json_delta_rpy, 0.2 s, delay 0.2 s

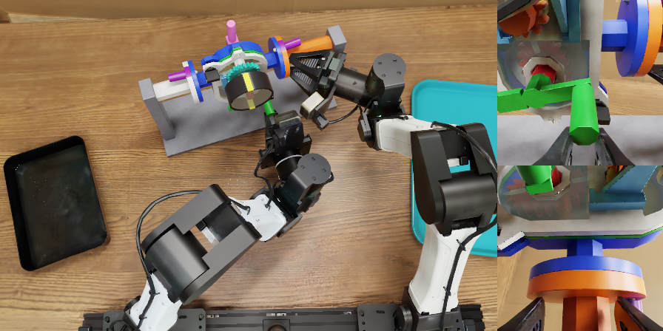R 491 -40 186, 43 90 0, -1 0 100, 46. L 394 7 149, 95 29 -9, 29 -96 -2, 16. Camera 30 42 908, 33 2 -94, -2 -100 -2

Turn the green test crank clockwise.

{"right": {"grip": 0.48}, "left": {"grip": 0.16}}
